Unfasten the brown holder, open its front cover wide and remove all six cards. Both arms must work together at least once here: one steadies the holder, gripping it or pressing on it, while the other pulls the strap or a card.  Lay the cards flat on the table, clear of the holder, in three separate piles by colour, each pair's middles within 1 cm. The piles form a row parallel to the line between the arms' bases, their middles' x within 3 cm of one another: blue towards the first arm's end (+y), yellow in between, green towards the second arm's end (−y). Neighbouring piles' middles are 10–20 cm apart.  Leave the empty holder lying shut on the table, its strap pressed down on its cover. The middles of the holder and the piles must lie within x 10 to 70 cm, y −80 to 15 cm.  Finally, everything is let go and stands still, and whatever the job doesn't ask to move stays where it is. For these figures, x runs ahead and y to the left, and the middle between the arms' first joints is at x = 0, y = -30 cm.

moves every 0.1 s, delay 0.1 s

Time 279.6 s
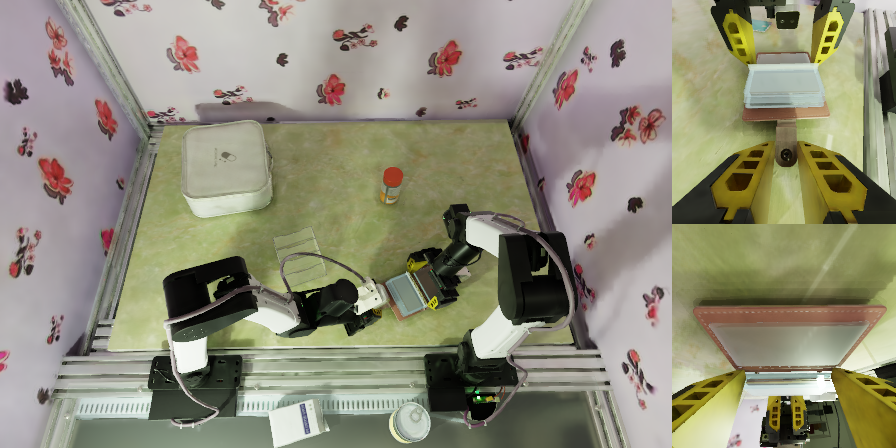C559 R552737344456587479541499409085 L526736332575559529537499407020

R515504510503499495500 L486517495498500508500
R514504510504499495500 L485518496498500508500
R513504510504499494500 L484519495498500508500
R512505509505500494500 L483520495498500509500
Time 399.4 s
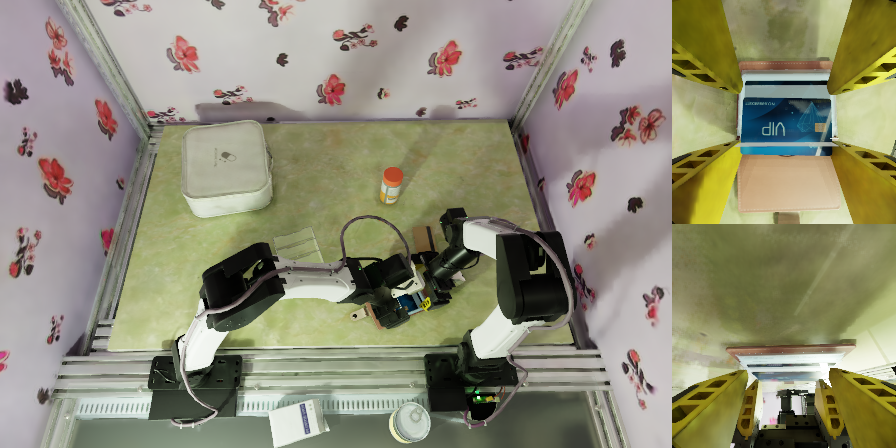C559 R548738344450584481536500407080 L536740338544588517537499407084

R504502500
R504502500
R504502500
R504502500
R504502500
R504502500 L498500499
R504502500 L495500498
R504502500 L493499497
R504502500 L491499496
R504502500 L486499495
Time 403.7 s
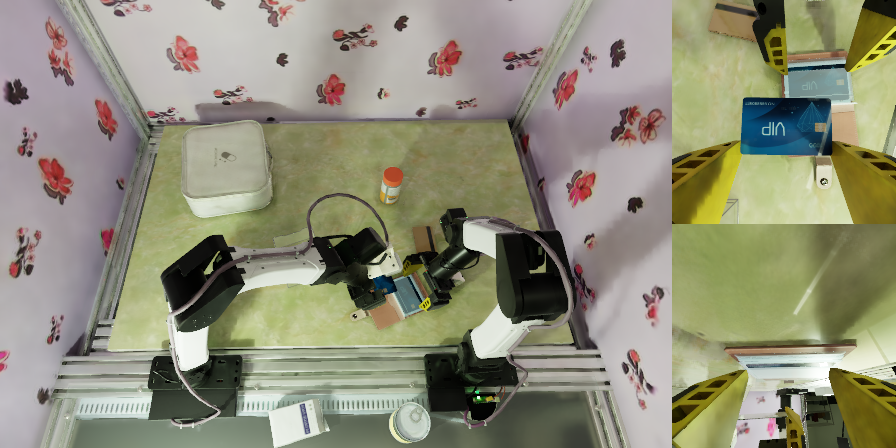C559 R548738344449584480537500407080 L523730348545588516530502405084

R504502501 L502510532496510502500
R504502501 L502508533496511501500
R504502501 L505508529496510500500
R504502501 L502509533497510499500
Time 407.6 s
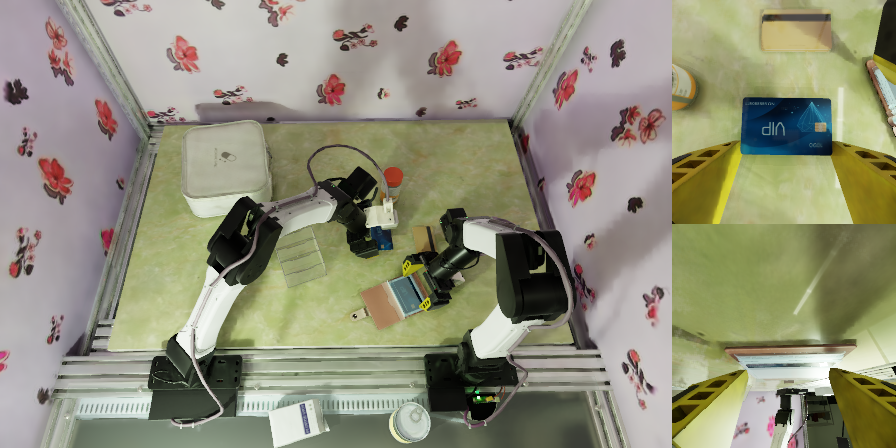C559 R548738344449584480537500407080 L525737380550586504508500400084

R504502501 L497514494
R505502501 L496514493498500502500
R505502501 L496513493498500502500
R504502501 L496512492498500502500
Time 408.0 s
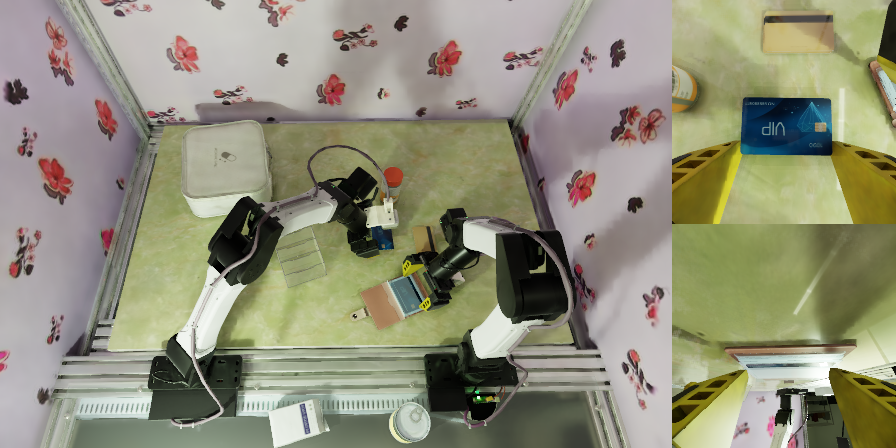C559 R548738344449584480537500407080 L526738381551586505508501400084

R504502501 L495513491497500503500
R504502501 L494513491497500503500
R505502501 L495512492497500503500
R504502501 L496509494498500502500
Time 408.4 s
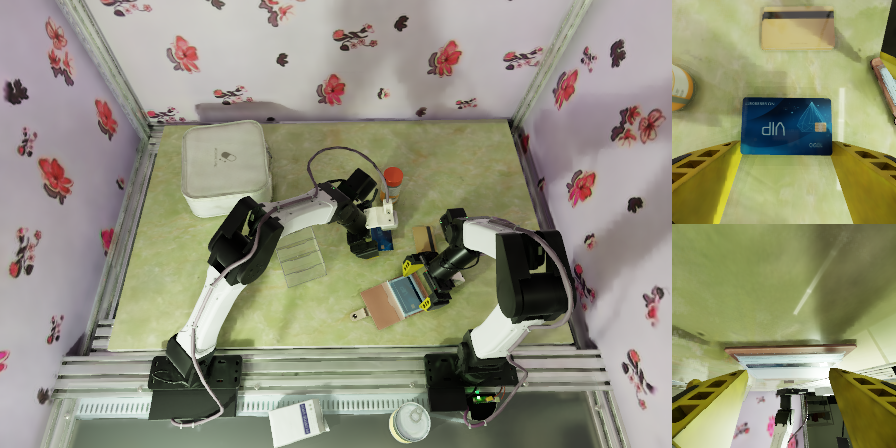C559 R548738344449584480537500407080 L525739380550586505508501400084

R504502501 L498505497
R504502501 L499502498
R504502501
R504502501 L500499500500500500514
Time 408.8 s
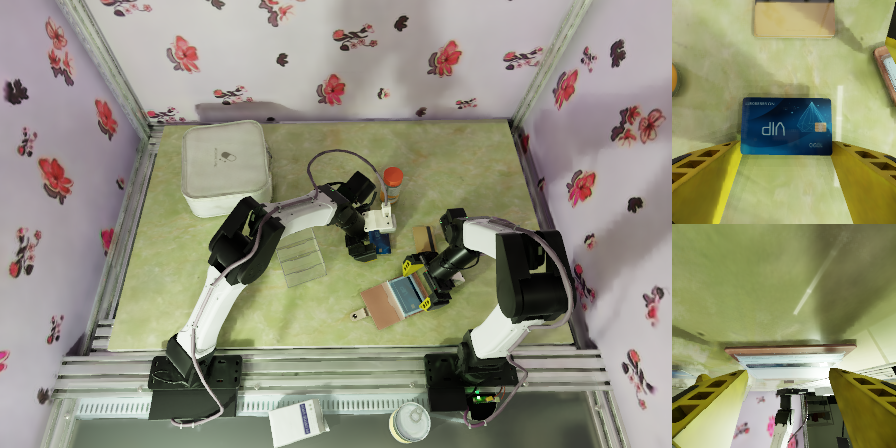C559 R548738344449584480537500407080 L524741379549587503508499400084

R504502501 L500499501500500500507
R504502501
R504502501
R504502501
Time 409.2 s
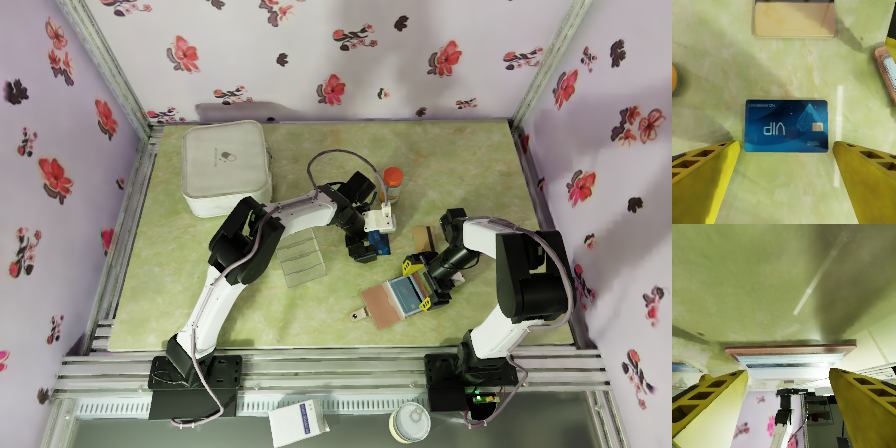C559 R548738344449584480537500407080 L524741379549587503508499400091

R504502501
R505502501
R504502501
R504502501 L500496500
R504502501 L500493500
R505502501 L500488500
R504502501 L500483500
R504502501 L501477500
R504502501 L501470501
R504502501 L501471502
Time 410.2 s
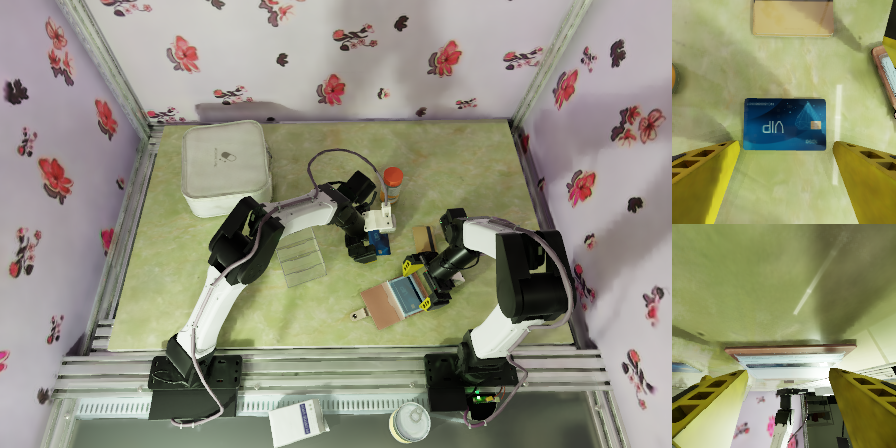C559 R548738344449584480537500407079 L524740379548588502508498400091

R504502501 L500475501
R505502501 L500478500
R505502501 L501478500
R504502501 L502478501
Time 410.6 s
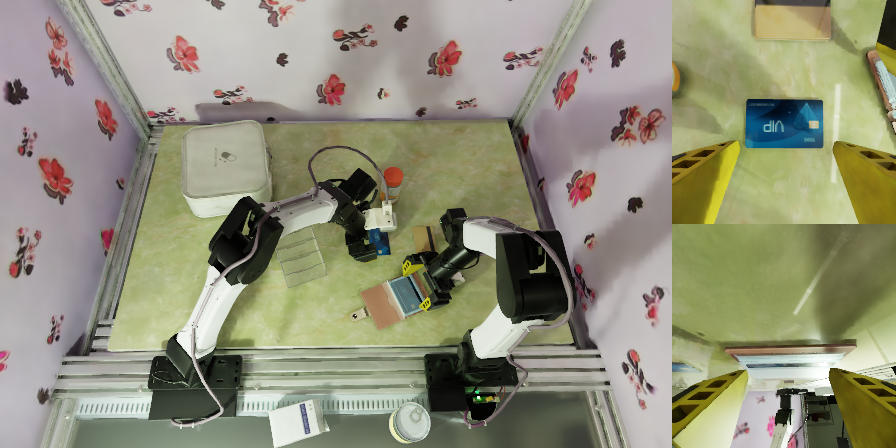C559 R548738344449584480537500407079 L524739379547588501508497400091

R504502501 L502478502
R504502501 L502478502502500498500
R504502501 L503480503503500498500
R505502501 L502485502
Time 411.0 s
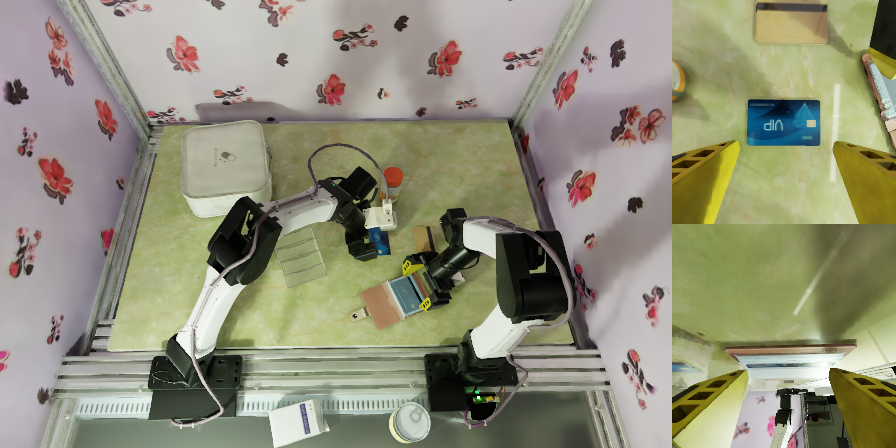C559 R548738344449584480537500407079 L524735379548588502508498400091

R505502501 L501494501
R504502501 L499502500
R504502501 L499505500
R504502501 L499505500
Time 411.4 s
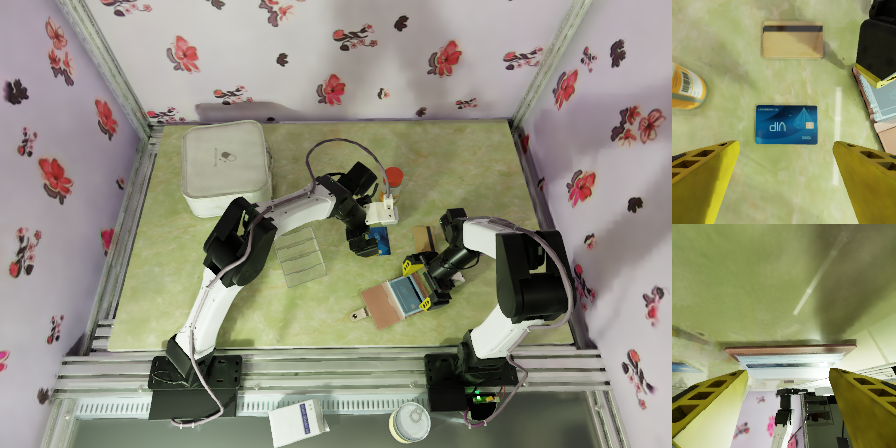C559 R548738344449584480537500407079 L524732379549587504508500400091

R504502501 L499505500
R504502501 L499504500
R504502501 L499504500
R504502501 L499504500
R504502501 L499504500
R504502501 L499504500
R504502501 L499504500
R505502501 L499504500
R504502501 L499504500
R504502501 L499504500
R504502501 L499504500
R504502501 L499504500
R504501501 L500503485499496501495
R504499501 L502502470499493502495
R504498501 L503499465499492502494
R503497501500498498500 L510485463502491499494
R503495501 L514475467505489496495
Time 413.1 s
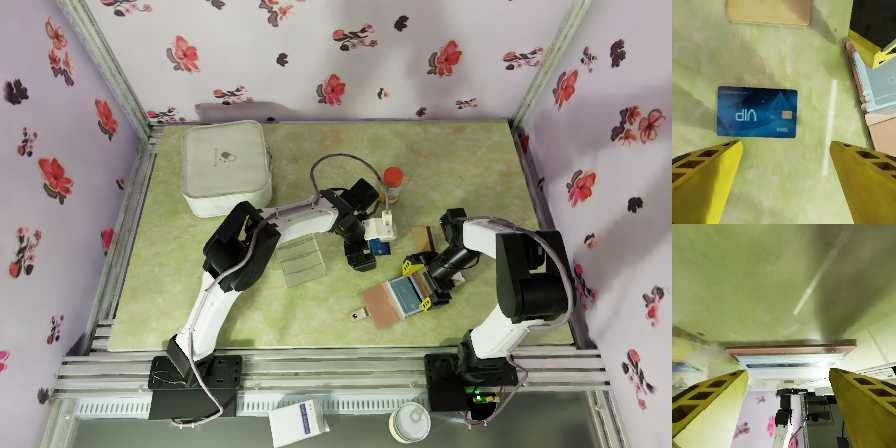C559 R548738344449584480537500407079 L523738368542591501512496401083

R503495501 L510476473505488496500
R505494502 L510480472504487496500
R507494503 L509484470503486496500
R507493503 L507487472503486496500
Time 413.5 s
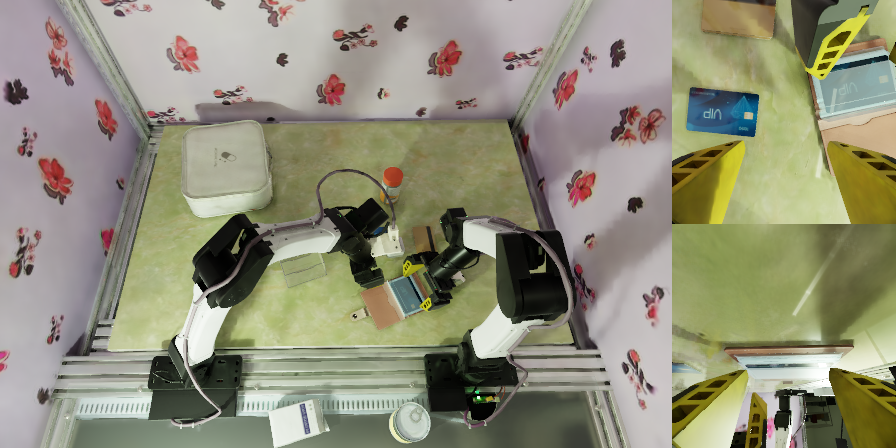C559 R549739344452585480538500408079 L525735356541591506520498402081

R508492504 L509485469503486495500
R507491504 L511484470504486493500
R507491504 L510484475504487493500
R504492502 L516486481504488493500
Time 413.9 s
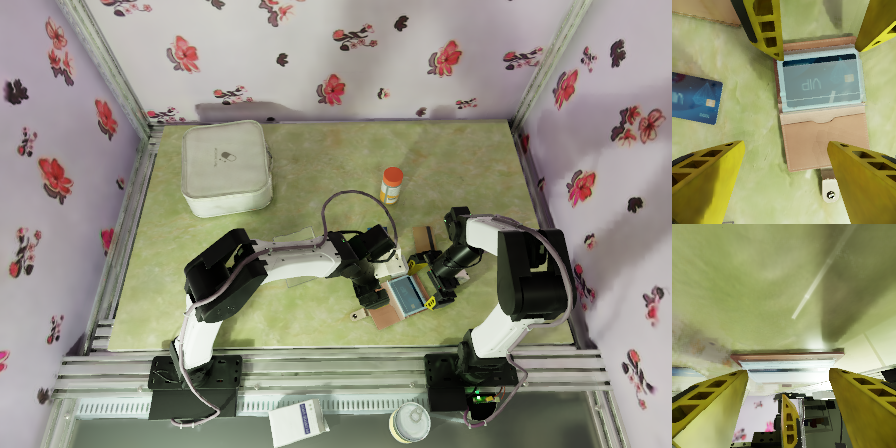C559 R551739345453586480538500408079 L526735345540591510528498404081

R501492501 L520489489504490493500
R500492501 L518491495503491494500
R500492501 L518494498503494494500
R499492502 L518496501502495495500
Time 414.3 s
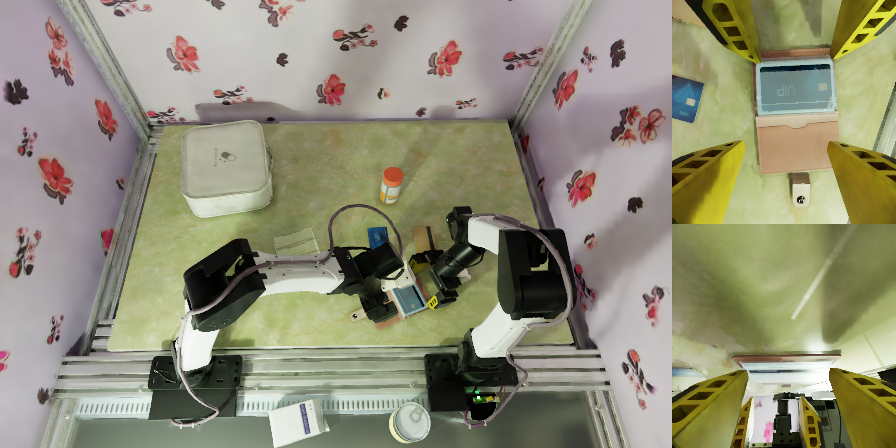C559 R552738345453586479539499408079 L529734339541590514534499406081

R499493501 L519497501502496496500
R499495500 L518498502502497496500
R499497499 L518498502502498496500
R499498500 L517499502502498496500
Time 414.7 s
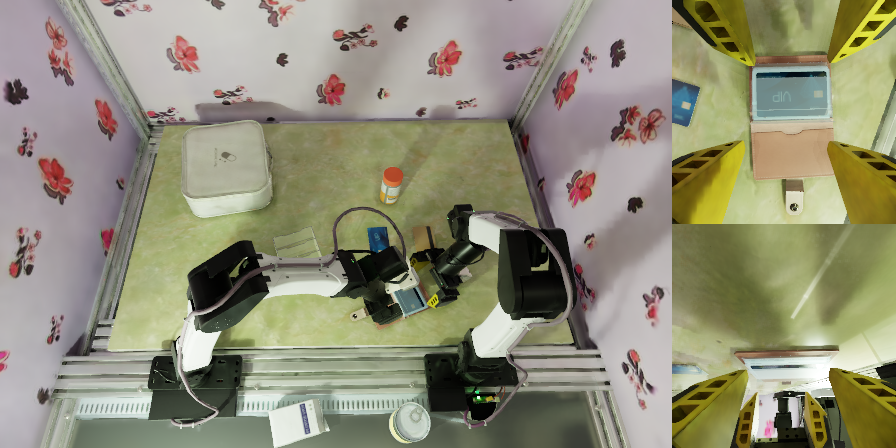C559 R552737345453586479539498408079 L531735338541590515535499406081

R498498501 L519499502502498496500
R498498502 L520499501502498496500
R498498502 L520498501502498496500
R498498502 L517497502502498496500
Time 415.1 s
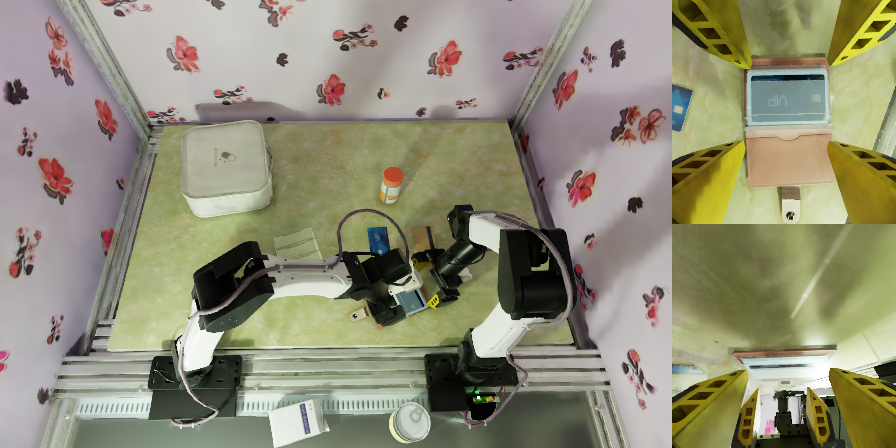C559 R552737345453586478539498408079 L534736337541590515535499407081

R498499501 L514496503502498496500
R498499501 L512496504502498496500
L512496504502498496500
L512496504502498496500
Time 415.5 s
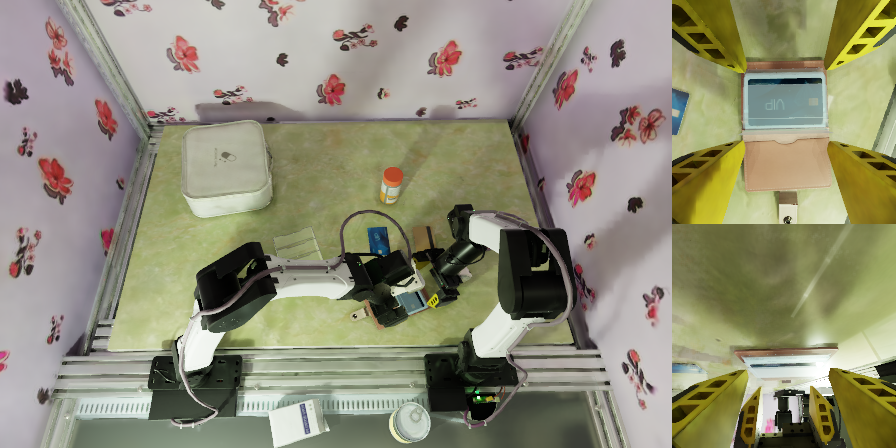C559 R552737345452585478539498408079 L534736337541590515536499407081

L512496504502498496500
L510496503502499497500
L507497502
L504498501
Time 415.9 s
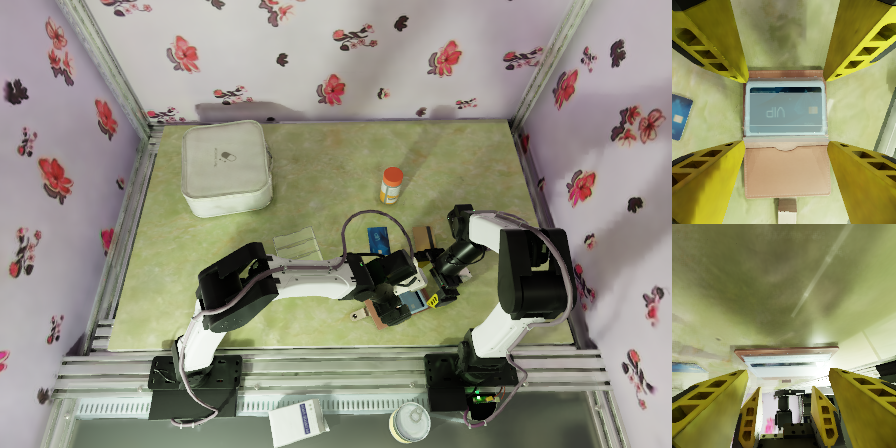C559 R552737345452585479539498408079 L537735338544588517537499407081

hold
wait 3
L500503500
L501504500
L502506500
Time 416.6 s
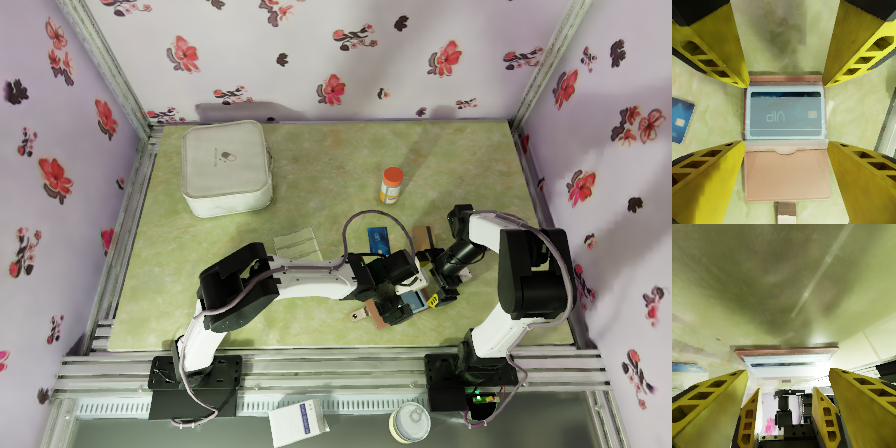C559 R552737345452585479539498408079 L537735338544588517537500407081

L503506501
L504505501
L505505502
L503504501
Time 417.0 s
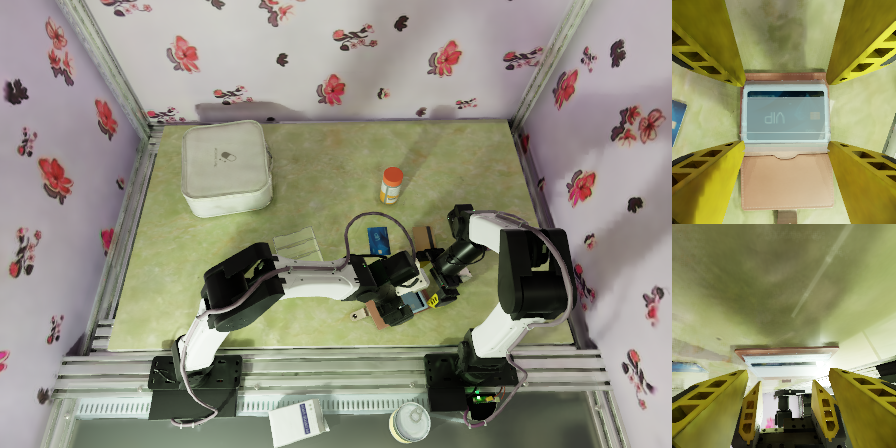C559 R552737345452585479539499408079 L538738339543589517537500407081

L502503501
L500504500
L498505499
L497505498
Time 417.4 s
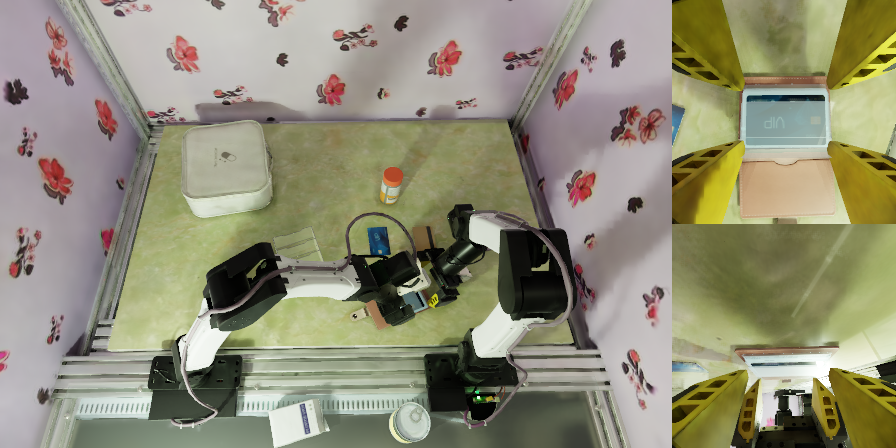C559 R552737345452585479539499408079 L539738339544588517537500407081

L495506498
L493507497
L491508497
L490510496
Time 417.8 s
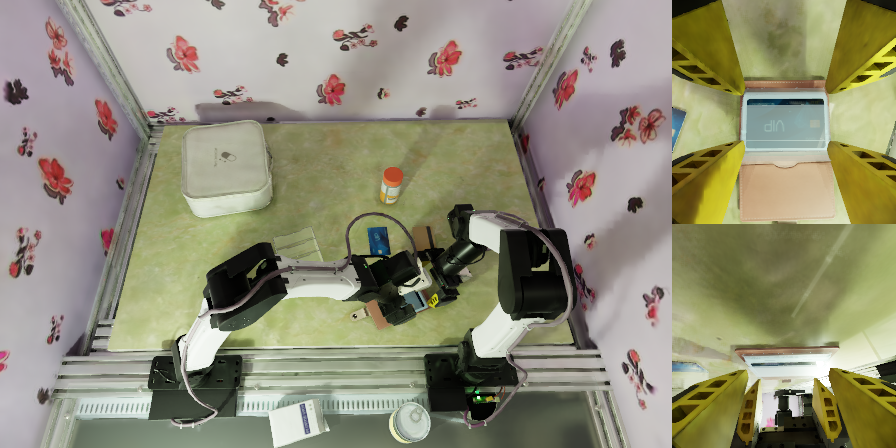C559 R552737345452585479539499408079 L540737339546587518537500407081

L488511495
L488510496
L489509496
L488509496499500503500
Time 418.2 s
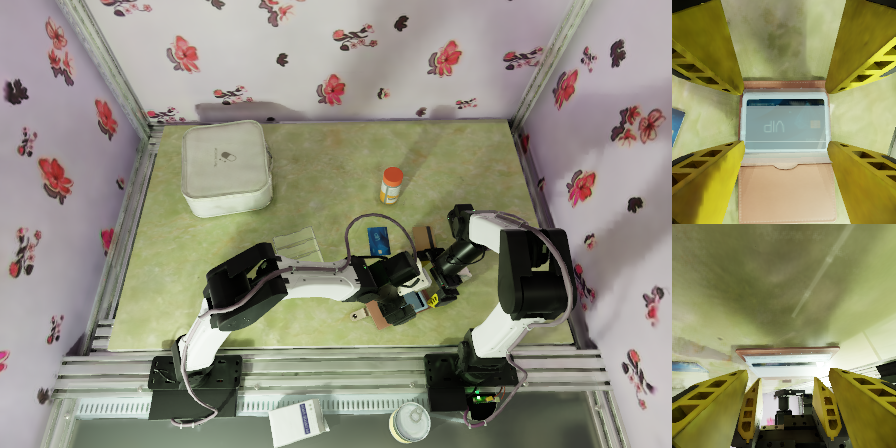C559 R552737345452585479539499408079 L540738339546587518537500407081

L488508496499500503500
L488508495499500503500
L488508496499500503500
L489507496498500504500
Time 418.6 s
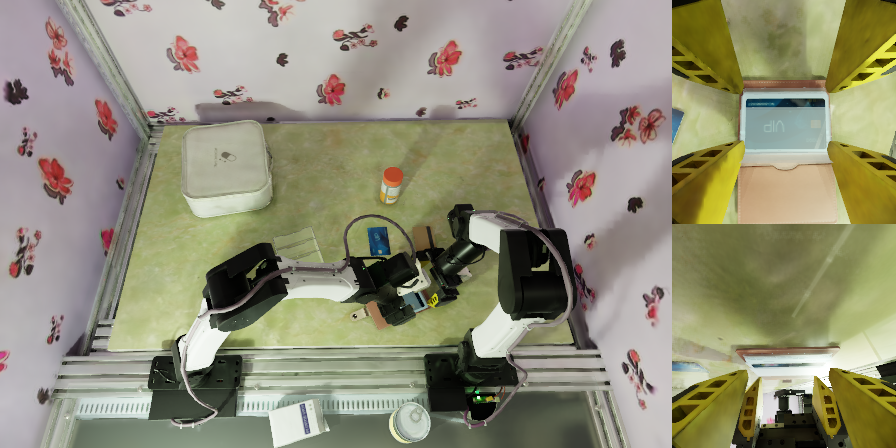C559 R552737345452585479539499408079 L540738339547586519537500407081

L489507496498500504500
L489507496498500504500
L489507496498500504500
L489507496498500504500
L488507495498500504500
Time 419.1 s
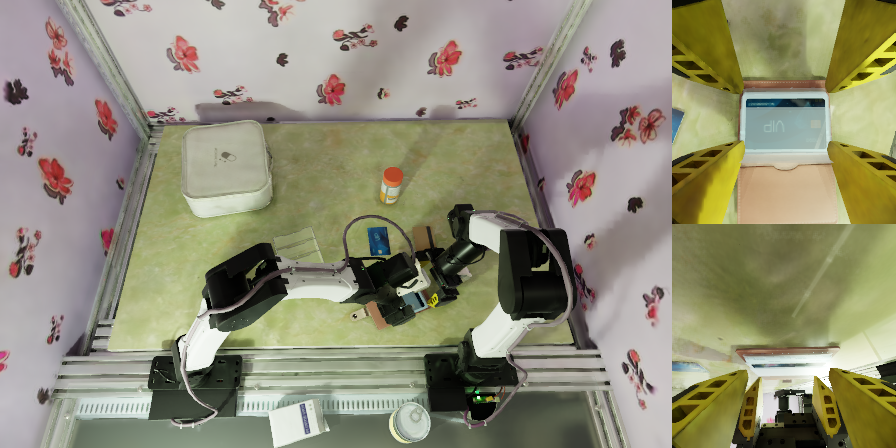C559 R552737345452585479538499408079 L540738339548586519537500407081

L487507495498500504500
L486507494498500505500
L484508494498500505500
L483508494498500506500
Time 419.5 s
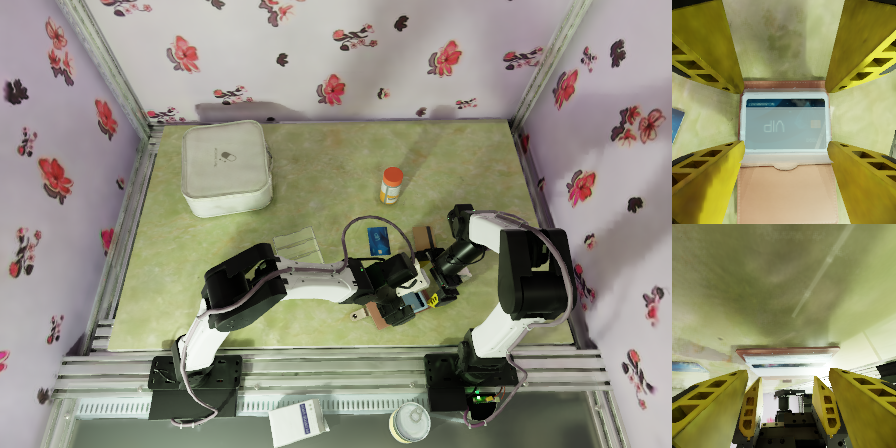C559 R552737345452585479538499408079 L540738339549585519537500407081

L482508493498500506500
L482507493498500506500
L482508493498500506500
L482508493497500506500
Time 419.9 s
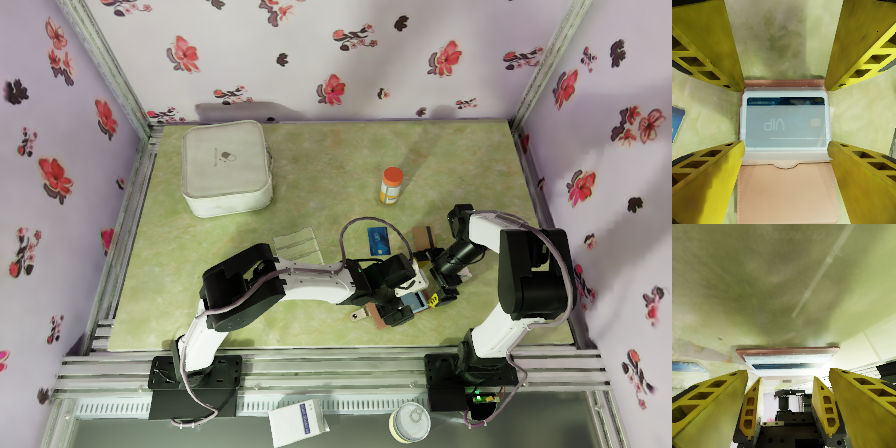C559 R552737345452585479538499408079 L539738339549585520537500407081

L482508493497500506500
L483508493497500506500
L484508493497500506500
L487506494497500505500
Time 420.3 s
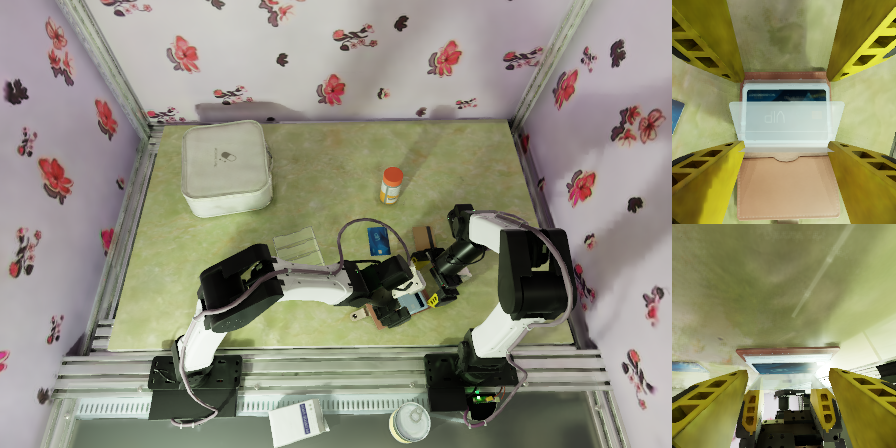C559 R552737345452585479538499408079 L537739338548585519537500407081

L488506494497500505500
L488505495497500505500
L488505495497500505500
L489505495498501505500
L490504495498501504500
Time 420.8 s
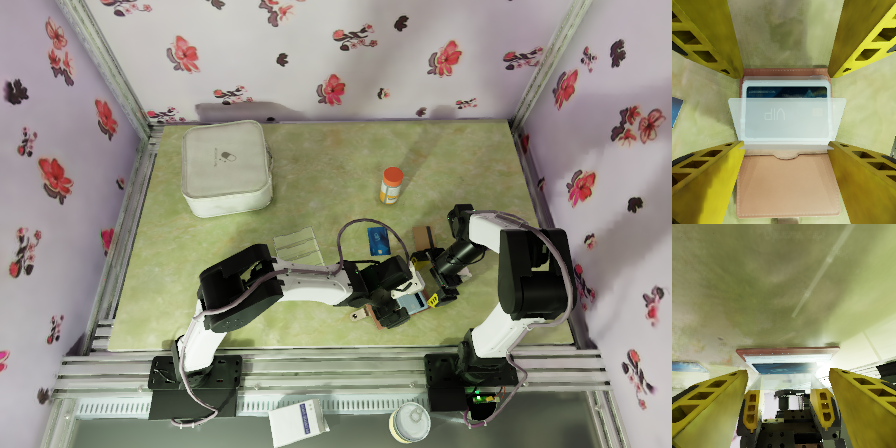C559 R552737345452585479538499408079 L536740338547586519538500407081

L492503496498501503500
L496500497
L497499498
L497499499
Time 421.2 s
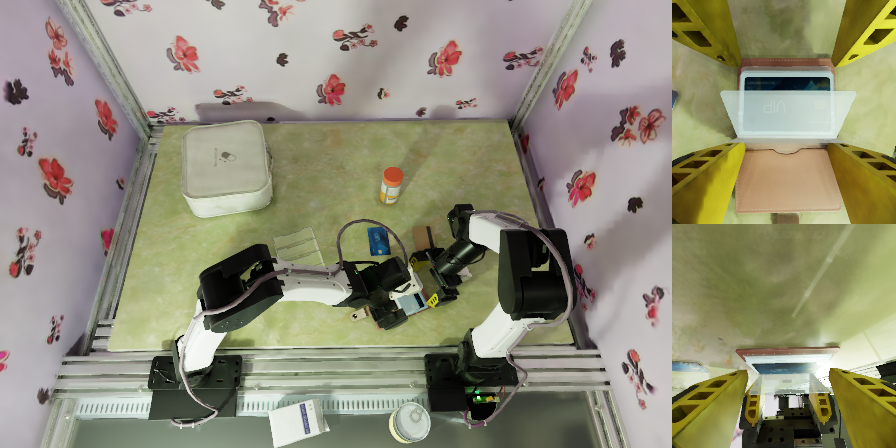C559 R552737345452585479538499408079 L535741338545587518538500407081

L497499499
L498499499
hold
hold
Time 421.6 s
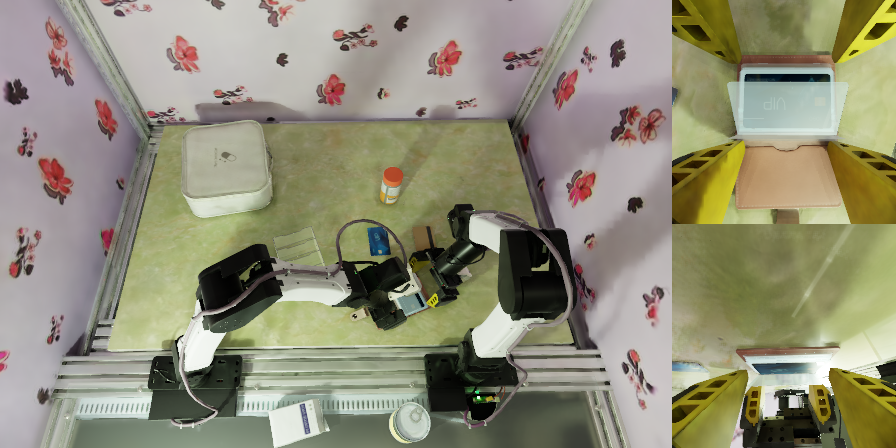C559 R552737345452585479538499408079 L534741337545588518538500407081

hold
hold
hold
hold
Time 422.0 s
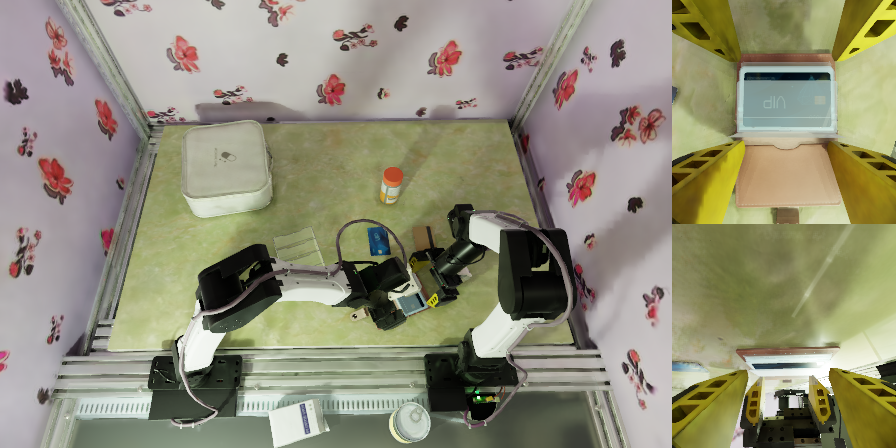C559 R552737345452585479538499408079 L534741337544588518538500407081

hold
L500495500
L499492499
L497488498
L497485498
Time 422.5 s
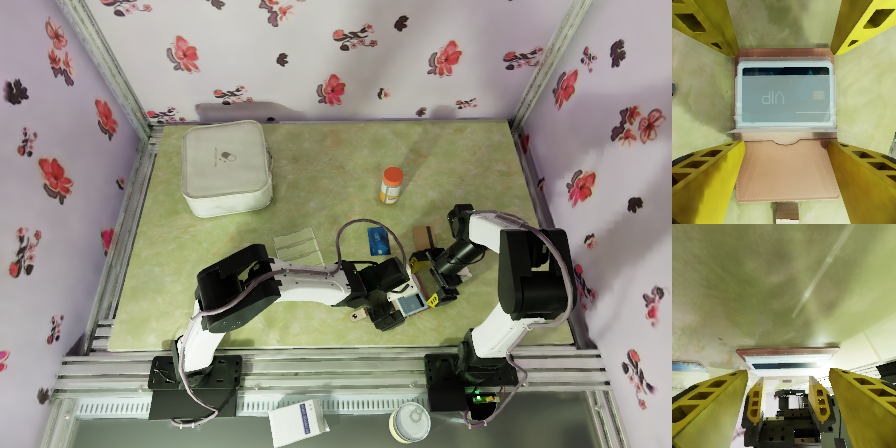C559 R552737345452585479538499408079 L532741336542589516537500407081

R501500499502498492500 L490483497
R501500499504497484500 L485482495502499496500
R502501499507498478500 L481482494502499495500
R504503500508500477500 L485483495502499494500
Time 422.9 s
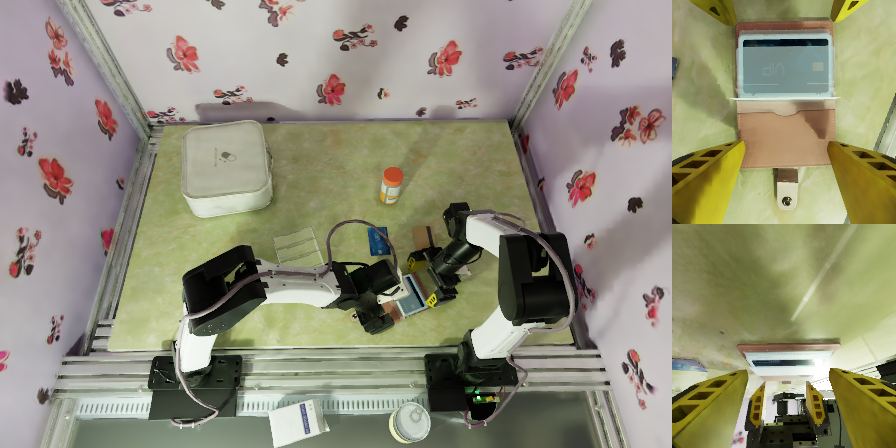C559 R551736345458588481541499409079 L525739333540591515537500407081

R508506500506503479500 L492485498503499494500
R510508501505504483500 L497486499503499494500
R510508502504504487500 L500487501503499493500
R509507502504503489500 L501487501503499493500
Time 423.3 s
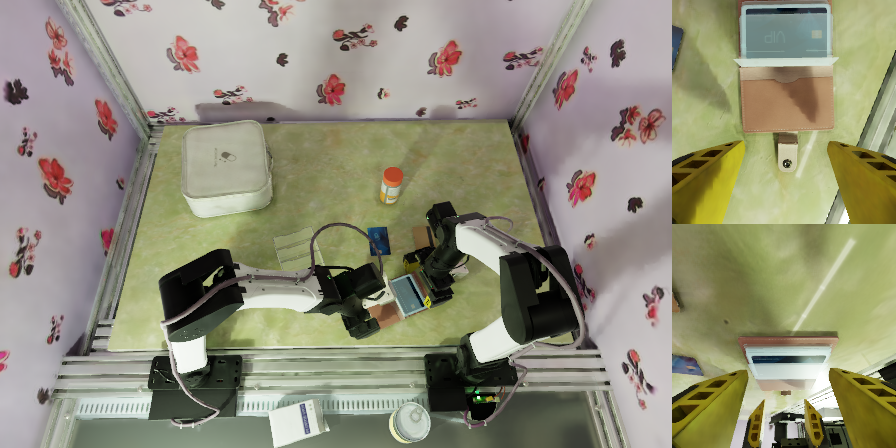C559 R550736344472595487540499408079 L517737330538591515537500407081

R507506503504501491500 L504487502503499493500
R505505503504501492500 L507486503503499492500
R505505502503500493500 L508486504503499492500
R505506502503500494500 L510487504503499492500
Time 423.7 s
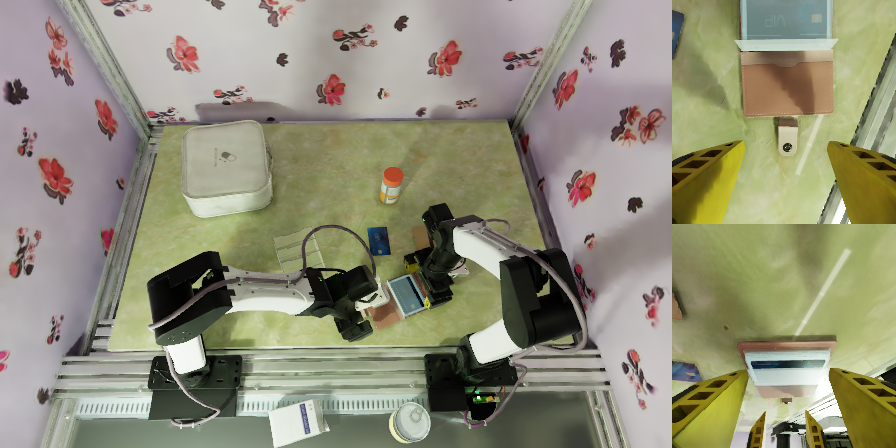C559 R550736344477597489539499408079 L513737329538591515537500407081

R505507502502500495500 L514488505503499492500
R504508501502500496500 L515488506503499492500
R503509501502500496500 L516489506503499493500
R503508501502499496500 L515489506503499493500
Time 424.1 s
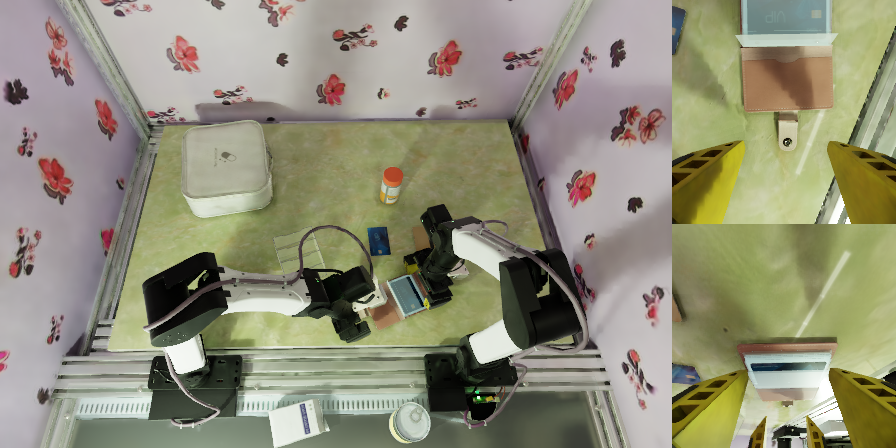C559 R551737344478597490538499408079 L512737328538591515537500407081

R503506502502499496500 L516489506503499492500
R504505502501499496500 L515489506503499493500
R504505502501499496500 L514490506503499493500
R504505501501499496500 L511491504502499495500
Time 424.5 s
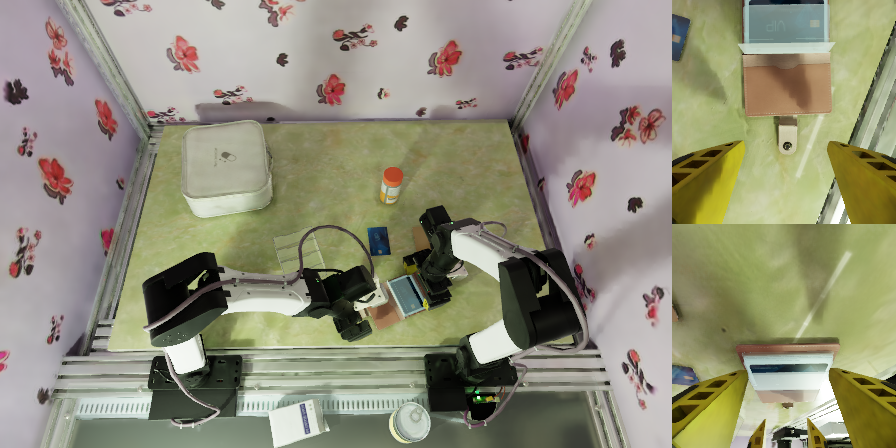C559 R550737344478597490538500408079 L514736329541590516537500407081

R505505501501499496500 L508493503502499496500
R504505501501500497500 L505495502
R503504500 L503496502
R502503499 L501498501
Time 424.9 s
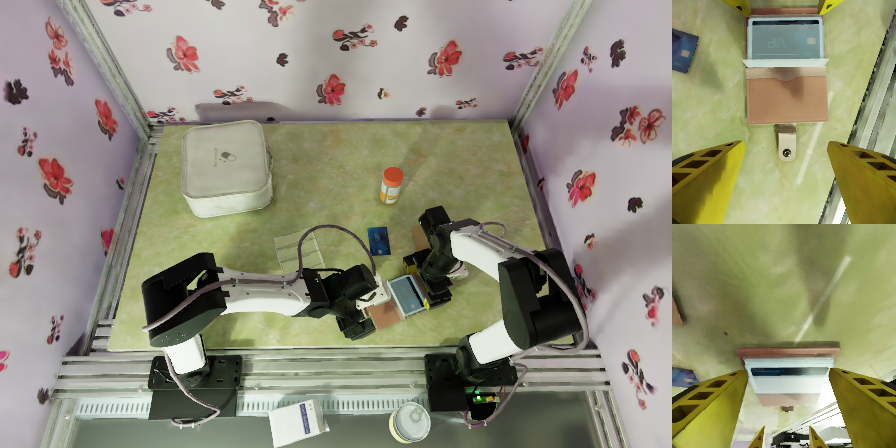C559 R551738345480598492539500408079 L516734330544588517537500407081

R501502499
hold
hold
hold
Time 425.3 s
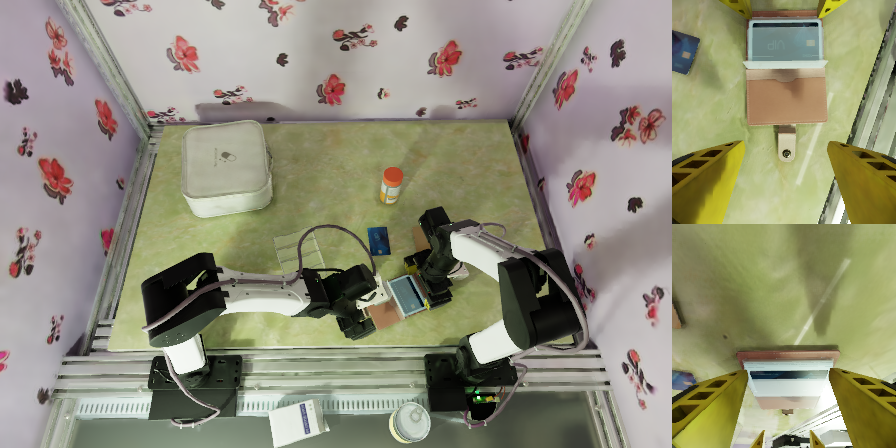C559 R551739345481598492539500408079 L516734330544588517537500407081

R499501499
R498502499
R497502498
R497502498
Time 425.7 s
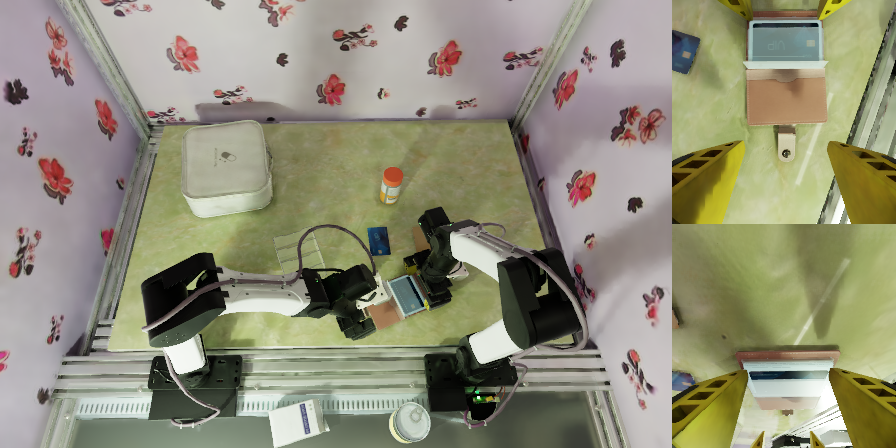C559 R551739345481598492539500408079 L516734330544588517537499407081

R496501499
R496500500
R496500499
R497500499
